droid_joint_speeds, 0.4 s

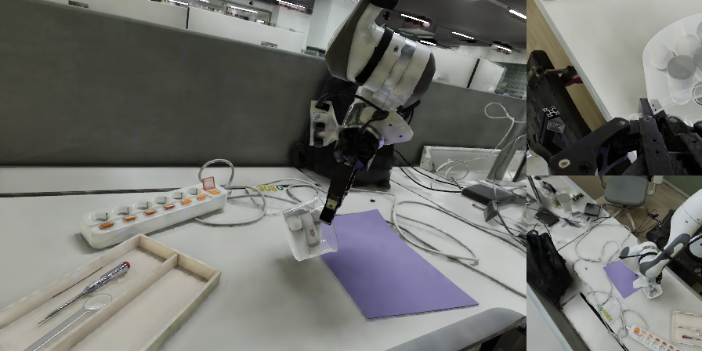R joints -8 25 -9 -122 30 109 101, 426 -32 128, -37 54 -76, 51 -56 -65, 6. Camera 75 327 366, 80 -49 -36, -45 -87 18

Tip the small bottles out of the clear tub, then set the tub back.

[-0.11, 0.08, 0.01, 0.06, 0.10, -0.10, -0.21, 0.99]
